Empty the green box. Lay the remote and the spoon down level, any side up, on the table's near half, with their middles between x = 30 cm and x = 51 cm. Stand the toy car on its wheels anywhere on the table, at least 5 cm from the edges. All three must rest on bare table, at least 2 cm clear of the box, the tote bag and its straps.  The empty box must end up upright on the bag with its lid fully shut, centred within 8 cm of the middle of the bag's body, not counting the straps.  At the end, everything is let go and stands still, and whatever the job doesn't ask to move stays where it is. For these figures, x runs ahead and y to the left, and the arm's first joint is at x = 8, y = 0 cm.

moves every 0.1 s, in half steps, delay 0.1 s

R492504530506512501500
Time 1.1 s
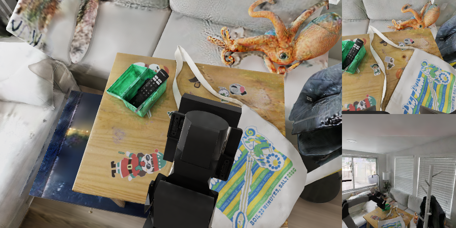C564 R514634294524568570595498469074

R483508556511524501500
R480512566513528502500
R478526576509530504500
R481532578508532506500
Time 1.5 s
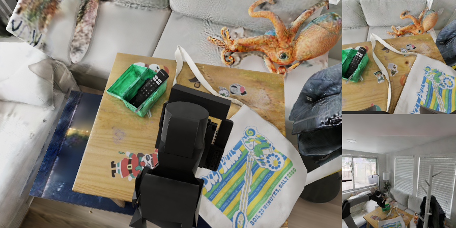C564 R510633301528563572593500464074

R476532580508532506500
R469532581509530504500
R465534579507528504500
R463536578506526505500
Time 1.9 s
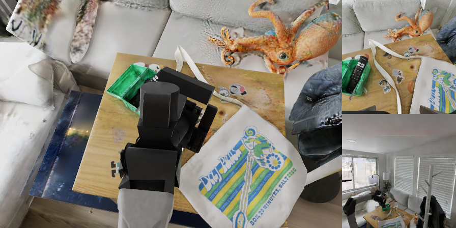C564 R504637312535561571589502454074

R480532555503520504500
R478536554503520504500
R472540555501522503500
R459546569501522503500
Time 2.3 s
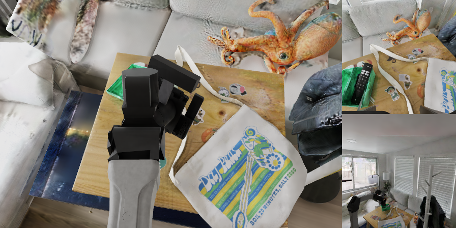C564 R499640323540560569584505446074

R453556573498522504500
R455562567496524503500
R463560562495524502500
R463566556491524500500
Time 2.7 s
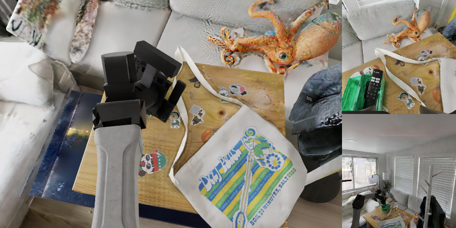C564 R491644334544559568581508441074

R463574548487524500500
R463578538483522498500
R462580535483522498500
R462580537483520498500
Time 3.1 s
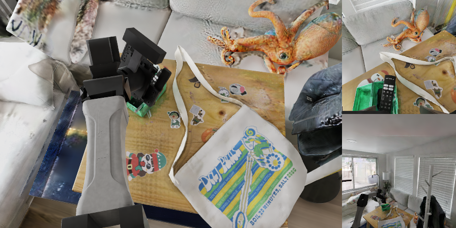C564 R483649347549558565575510434074

R466574537484518496500
R471570532486514497500
R476564522487512496500
R482560513488510496500
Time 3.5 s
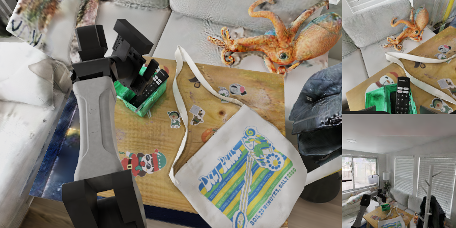C564 R477652357552558563571513430074

R484558510488508496500
R487558504487506496500
R487558503487504496500
R489560499485504495500
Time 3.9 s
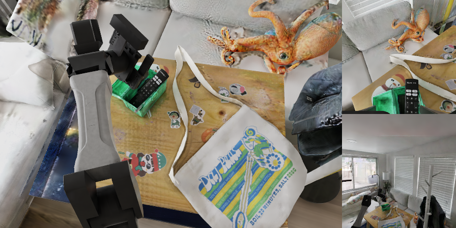C564 R475652362553556564569516429074

R490562497485504495500
R489562499485504495500
R492562494483502494500
R496562489482502496500
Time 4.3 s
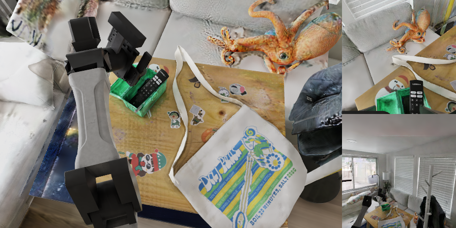C564 R473652364553555564568517429074

R503560486482502496500
R503558486482502496500
R503558486484502496500
R503558486484502496500
R503558486484502496500
R503558486484502496500
R503558486484502496500
R502558487484502496500
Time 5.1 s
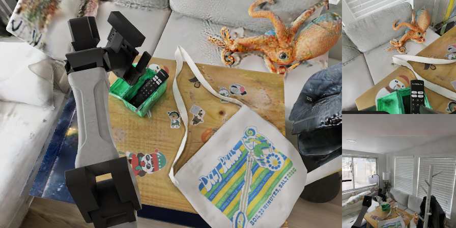C564 R473652364553555564568516429074

R502552487484502496500
R504538488488500496500
R502514492495500497500
R501492498
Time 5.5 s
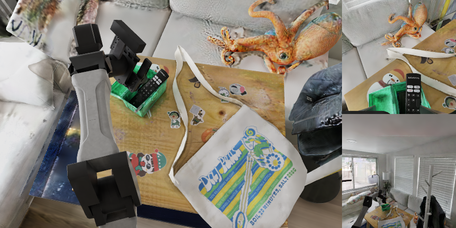C564 R474662362555560558568509427074

R498480504
R498480504
R498480504
R498482504
R497482505
R497482505
R497482505
R498482504
R498482504
R498482504
R498484504
R499486502
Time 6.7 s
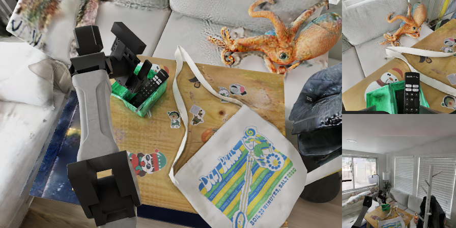C564 R474661362555559559568509427074

R499488502
R499492502
hold
R498504499
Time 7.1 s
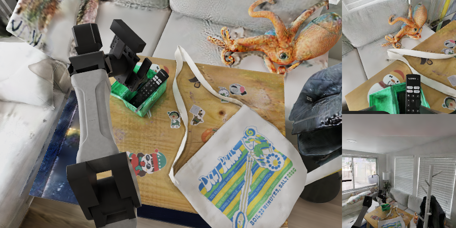C564 R474659362555558560568511427074

R498506499
R521526499492502498473
R543548499487506496473
R547552499487506496485
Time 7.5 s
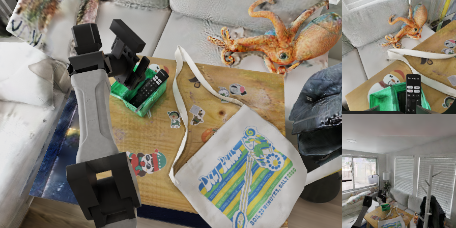C564 R474659362555558560568511427051

R559566498483508494507
R570582499480510495500
R562596497479510494500
R549612495474508494500
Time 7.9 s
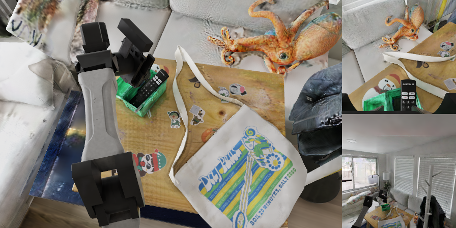C564 R480659363557558558566510425047

R532622494472504493500
R520618492473502496500
R518598491478500496500
R518582491479500496500
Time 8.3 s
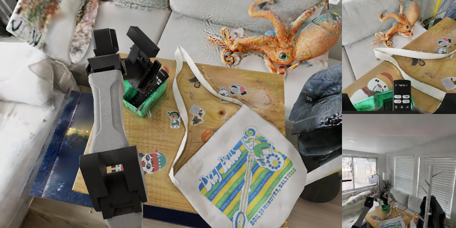C564 R483668362559561553564504423047

R517580493481502497500
R515584492481502497500
R515588492479502496500
R518580491481502497500
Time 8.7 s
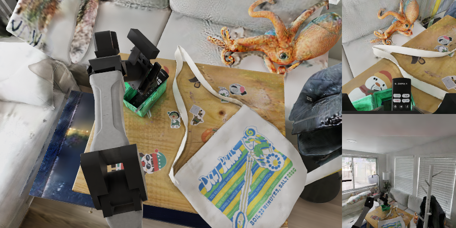C564 R483671362559562552564502424047

R513564493486502497500
R506550492487500498500
R506550492487500498500
R508550493487502498500
R513550493487502498500
R513550493487502498500
R513550493487502498500
R511550492487502498500
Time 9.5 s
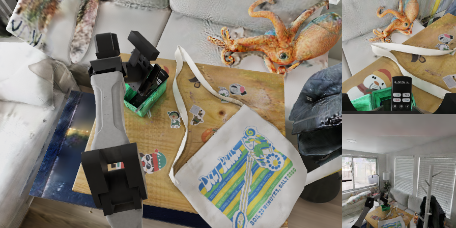C564 R483673362559562551564501424047

R509548491487502498500
R507540490489500499500
R506522492494500499500
R504510496
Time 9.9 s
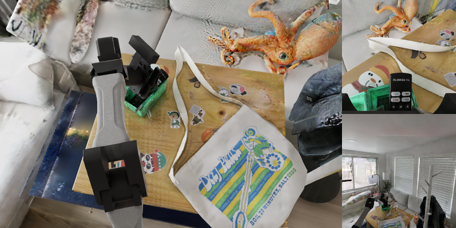C564 R483678362560563549564498423047

R504510496
R504510496
R504510496
R504510496
R504510496
R503508495
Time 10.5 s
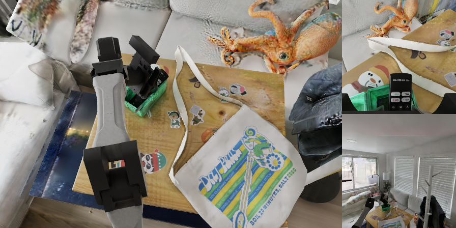C564 R483678362560563549564498423047

R503508495
R503508495497500501460
R503508495497500501460
R501502498497500501465
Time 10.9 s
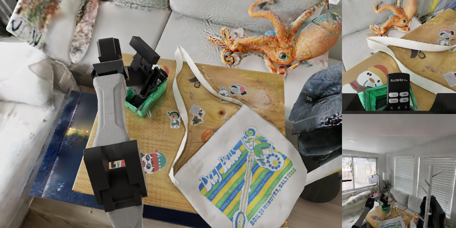C564 R483679362560563548564497423034

R502502496497500501466
R502502496497500501466
R500500500500500500466
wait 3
R500476500503500499490
R501450498508500497490
R496420503514498498490
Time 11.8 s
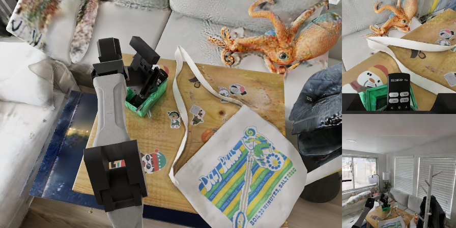C564 R483679362560563548564497423034

R492390507522496500490
R485362513530490504490
R478336518536482509490
R478342527538484510490
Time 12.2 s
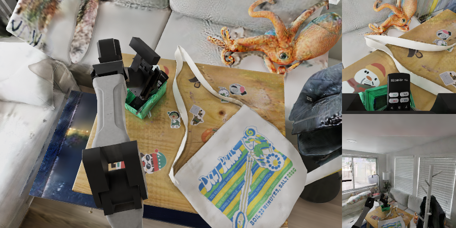C564 R484676359559565549566496425034

R479360534538490508490
R487386509529484510490
R493408479517476511490
R496418449508468511490
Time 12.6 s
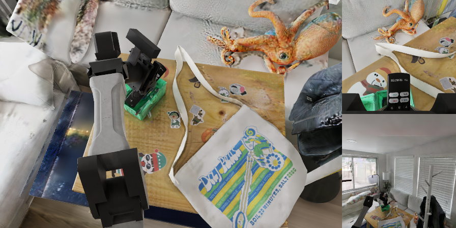C564 R483669358554565554571501429034

R497408447510464512490
R491404469516468512490
R486412471514466512490
R482426464512464513490
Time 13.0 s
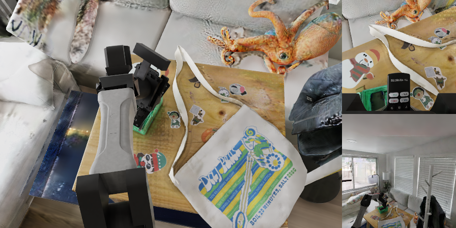C564 R485667343541574554580499441034

R485436463511468510490
R490440457509468509490
R493438456509466509490
R494438463510470507490
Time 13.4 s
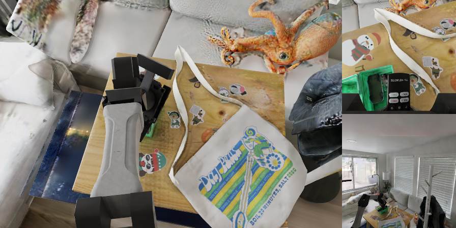C564 R485668333530580553587500451034

R497442461510472507490
R497450456507472508490
R498470459505476507490
R500486473505480507490
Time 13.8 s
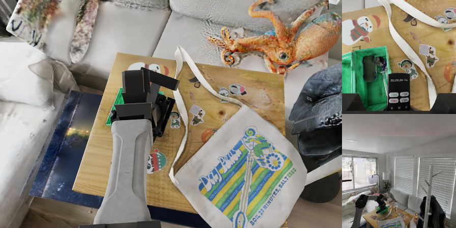C564 R487669322520584550592501462034

R496510494504486504490
R493526510505490503490
R491532509500492500490
R491556500491492500490
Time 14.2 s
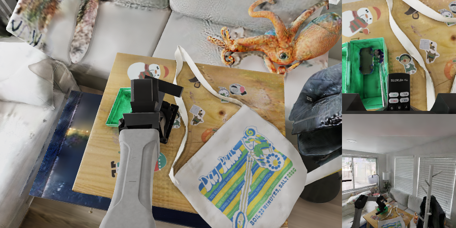C564 R488671319515585551594503466034

R489572495487494500490
R487582489482494500490
R487558498489496499490
R490520520503496499490
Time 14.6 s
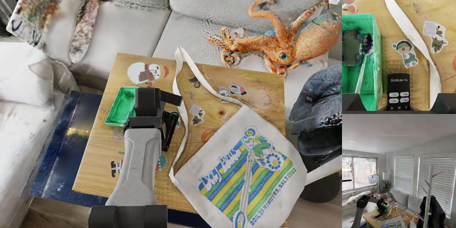C564 R488686314515591538594499467034

R490502529509496500490
R489498530509496500490
R490500533509498500490
R492500534510498498490
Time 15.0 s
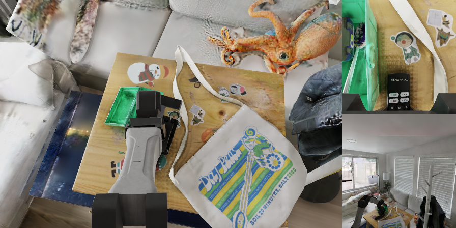C564 R488688314514592536595498467034

R492506534509498500490
R492508534507498499490
R489504535507498499490
R488500534510498498490
R488500534510498498490
R488500534510498498490
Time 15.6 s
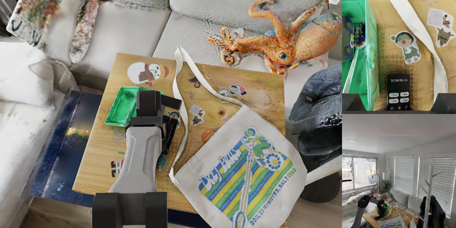C564 R488688314514592536595498468034

R489500535510500498490
R491500536510500498490
R491500536510500498490
R489500535510498498490
R489500535510498498490
R489500535510500498490
R496500518504500500490
R502498501500500500490
R501498503500500500514
R499498502500498500511
R499476493501498498511
R491452487
R489418486508498497500
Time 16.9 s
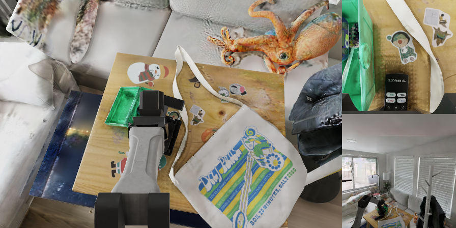C564 R490688313514593535594498467046

R489382486514498498500
R482358496520498501500
R475350501519496503500
R462370508508494506490
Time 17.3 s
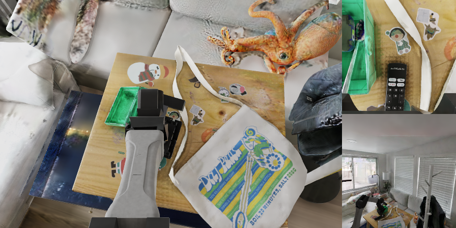C564 R489678308514593534594498467045

R448390510500492509490
R433422514487490512500
R423456515478488513500
R439484510479492510500
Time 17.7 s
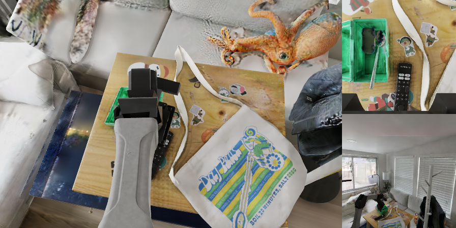C564 R484664311509594534596501471036

R448494510483494507500
R459482515493498505500
R460470536502498505500
R461468543507498504500
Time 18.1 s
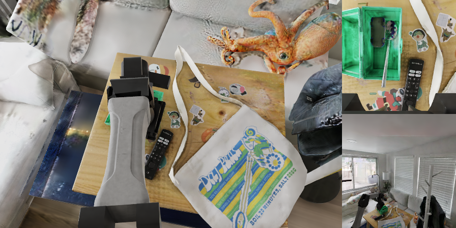C564 R479666313505597522597501475036

R462472537507498504500
R464476531507498504500
R468478529507500504500
R470476530507500504500
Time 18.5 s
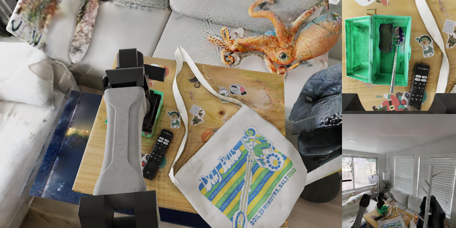C564 R477665316503598521597502477036

R478476527511500501500
R484476523512500499500
R484476519512502499500
R484476519512502499500
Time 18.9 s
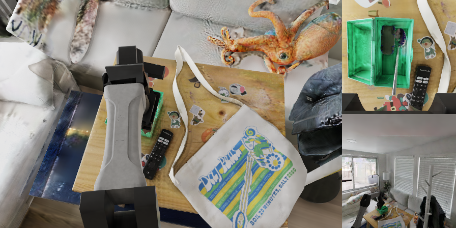C564 R476665317503598521597502477036

R484476519512500499500
R484476519512500499500
R484476519512500499500
R486476520511502501500
R489478517509502500500
R496484513506502501500
R500494504
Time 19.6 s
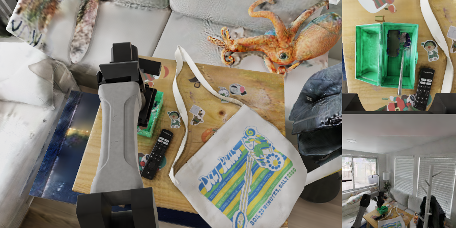C564 R474663319502597525597504477036

hold
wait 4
R510518507496508500500
R518534513493516501500
R518534513493516501500
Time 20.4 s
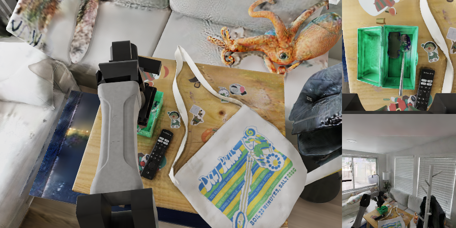C564 R473662320502597525597504476036

R518544509491512500500
R519542507491510500500
R517538506492508498500
R513538504492506498500
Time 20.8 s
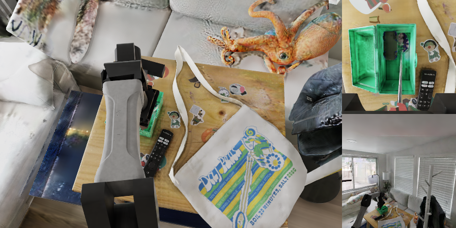C564 R474668321503598521596504471036

R511534505492504498500
R511530505494504499500
R511530505494504499500
R512526504494502499500
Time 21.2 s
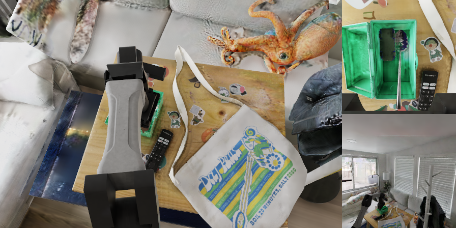C564 R474671321503598518595502470036

R508520502
R505514498496500498500
R507510499
R507510499
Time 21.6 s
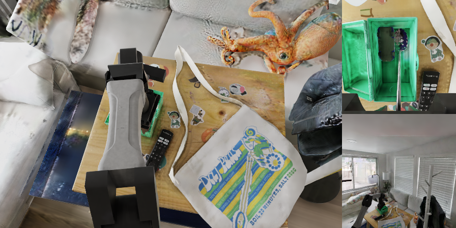C564 R475673321504599516595501470036

R507510499
R507510499
R507510499
R507510499
R505510498
R504510500
R504508500
R504506500
R503502499
hold
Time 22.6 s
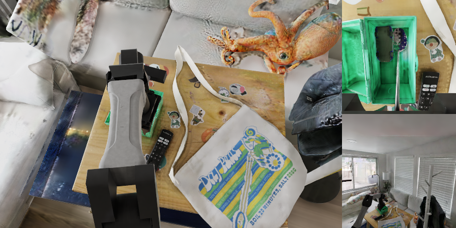C564 R475674320504599515595501469036

hold
hold
R500500500500498500464
R500500500500498500464
R500500500500498500478
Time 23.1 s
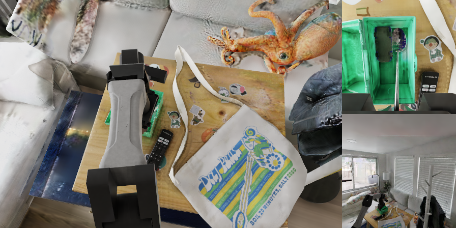C564 R475674320504599515595501469014

R500500500500498500494
R500500500500498500494
R500500500500500500494
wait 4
R499484511516500495494
R500470522531502491494
R499454529546502487494
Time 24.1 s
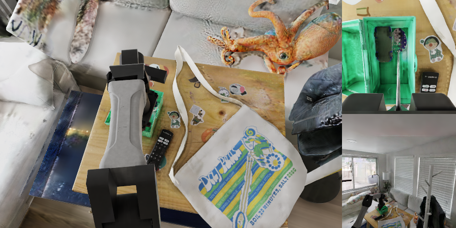C564 R475674320504599516595501470006

R502436537557504484494
R488420528563500486494
R473408518565498490494
R454412497560494496494
